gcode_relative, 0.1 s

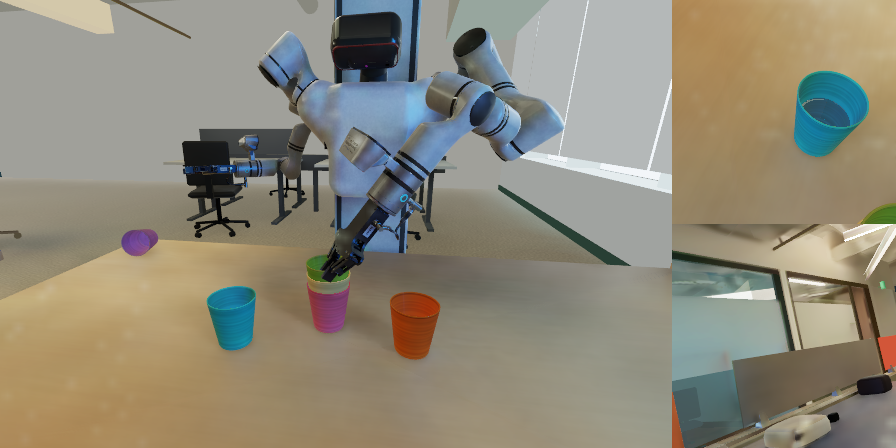R -57 -549 230, 63 -77 2, -76 -63 -17, 63. L 365 -46 125, 9 -58 -81, -93 -34 14, 13. Camera 835 38 341, -95 -15 -28, -15 99 0

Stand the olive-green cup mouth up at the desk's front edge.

T1 G91 G1 X0.0 Y0.0 Z0.0 A0.0 B0.0 C0.0 S63.9
T2 G91 G1 X0.1 Y0.3 Z0.3 A0.1 B0.0 C-0.1 S0.0
